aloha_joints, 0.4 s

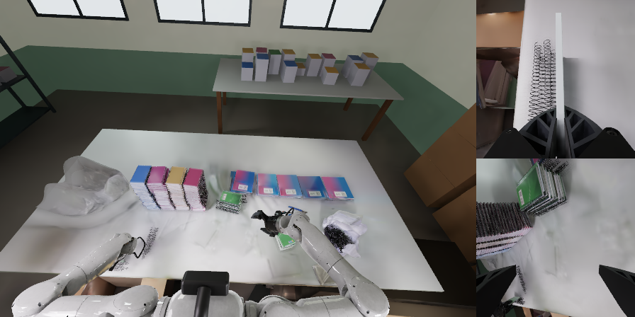R joints 17 -7 -28 -114 171 28 -33, 410 -188 226, 36 61 -71, -36 -61 -71, 88. L joints 47 2 -13 -108 -152 -31 66, 262 555 62, 1 50 -87, 100 -1 1, 6. Camera -57 -70 1206, 69 0 -72, 3 -100 3
[0.822, 0.043, -0.231, -1.887, -2.658, -0.533, 1.148, 0.07, 0.293, -0.116, -0.491, -1.991, 2.976, 0.491, -0.576, 0.99]

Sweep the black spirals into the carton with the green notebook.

[0.873, 0.210, -0.141, -2.033, -2.717, -0.578, 1.001, 0.03, 0.293, -0.116, -0.491, -1.991, 2.976, 0.491, -0.576, 1.00]
